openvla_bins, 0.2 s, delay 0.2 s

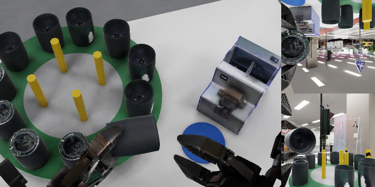R 49 94 658, -87 -43 25, 1 50 87, 94. L -31 77 673, 64 -66 39, 1 -50 -86, 69. Camera 838, 0 -50 -87

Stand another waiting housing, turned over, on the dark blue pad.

123 126 129 128 128 128 254 128 127 127 129 128 128 123
